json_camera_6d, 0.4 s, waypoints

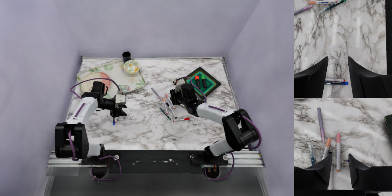R 171 -7 1027, -35 -36 87, 90 -37 21, 38. L -124 70 924, 86 18 48, 10 86 -51, 44. Camera 966, 1 -50 -87
{"right": {"position": [0.171, -0.007, 1.027], "rotation": [-0.245, -0.856, -0.455, 0.904, -0.371, 0.211], "gripper": 0.038}, "left": {"position": [-0.124, 0.070, 0.924], "rotation": [0.506, -0.484, -0.714, 0.103, 0.855, -0.508], "gripper": 0.044}}

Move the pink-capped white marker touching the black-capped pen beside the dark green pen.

{"right": {"position": [0.161, -0.010, 1.031], "rotation": [-0.215, -0.836, -0.505, 0.903, -0.367, 0.222], "gripper": 0.039}, "left": {"position": [-0.124, 0.070, 0.924], "rotation": [0.505, -0.485, -0.714, 0.103, 0.855, -0.508], "gripper": 0.045}}
